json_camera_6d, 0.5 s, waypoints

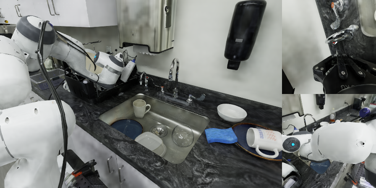R -25 -142 1087, 65 18 73, -49 84 23, 1. Camera 507, -2 -89 -46
{"arm": {"position": [-0.025, -0.142, 1.087], "rotation": [0.572, 0.516, -0.637, -0.495, 0.837, 0.234], "gripper": 0.001}}

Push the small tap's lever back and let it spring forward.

{"arm": {"position": [0.002, -0.126, 1.107], "rotation": [0.571, 0.515, -0.639, -0.494, 0.838, 0.233], "gripper": 0.000}}
